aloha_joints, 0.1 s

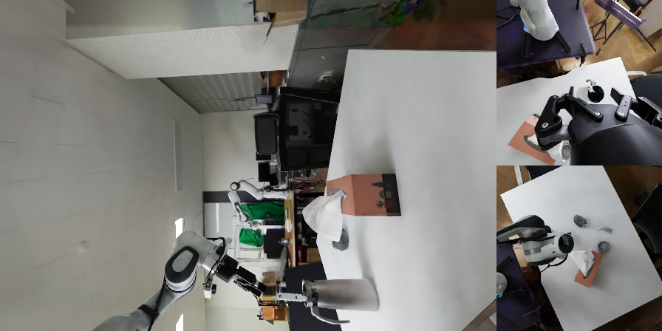R joints 2 -4 1 -127 19 98 8, 398 103 377, -41 27 -87, 25 95 18, 84. Camera 97 -619 368, 82 57 7, 5 6 -100
[0.043, -0.075, 0.017, -2.208, 0.338, 1.708, 0.138, 1.00]

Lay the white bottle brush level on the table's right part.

[-0.005, 0.230, -0.018, -1.916, 0.430, 1.474, 0.037, 0.89]
